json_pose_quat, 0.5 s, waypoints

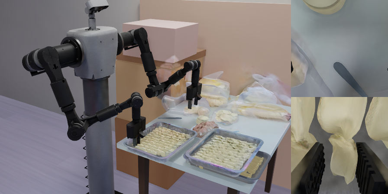R 370 -87 30, 0 1 -100, 5 -100 -1, 25. L 473 420 122, -3 -1 -100, -3 -100 1, 80. Camera 1325 -1425 912, -52 78 -34, 83 56 0
{"right": {"position": [0.370, -0.087, 0.030], "rotation": [0.004, -1.000, -0.024, 0.002], "gripper": 0.025}, "left": {"position": [0.473, 0.420, 0.122], "rotation": [0.005, 1.000, -0.013, -0.017], "gripper": 0.080}}

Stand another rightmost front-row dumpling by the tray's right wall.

{"right": {"position": [0.371, -0.088, 0.028], "rotation": [0.002, -1.000, -0.025, 0.001], "gripper": 0.020}}
